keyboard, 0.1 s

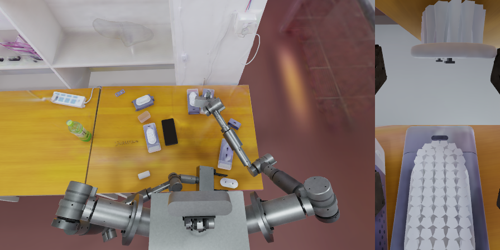R 117 1184 726, 10 71 70, 99 1 -15, 78. L 191 1213 204, 93 37 -3, 3 -1 100, 72. Camera 1248, -1 91 41, 100 1 0

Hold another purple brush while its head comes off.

R> d1 f7 L> a7 r12 w7 e1 x1
